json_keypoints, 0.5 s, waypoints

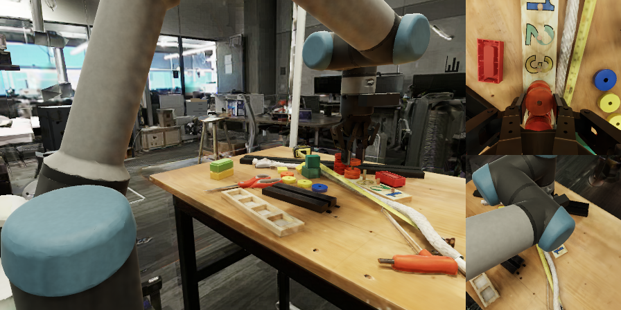R 630 26 69, 0 0 -100, -93 36 0, 33. Camera -40 -308 244, 62 75 -23, 77 -64 -3
{"arm": {"points": [629.8, 26.3, 189.0, 655.0, 16.3, 69.1, 605.2, 35.2, 68.9]}}

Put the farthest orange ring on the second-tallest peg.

{"arm": {"points": [631.1, 25.6, 179.0, 650.2, 18.0, 59.0, 612.0, 32.6, 59.0]}}
